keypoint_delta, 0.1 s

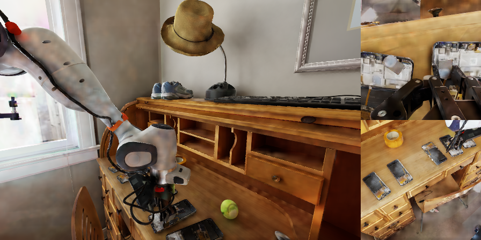R -57 444 443, 0 100 0, -52 0 85, 20. Camera 638, 0 19 98, 100 0 0

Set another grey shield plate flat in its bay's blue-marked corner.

R499496500521500466479500535
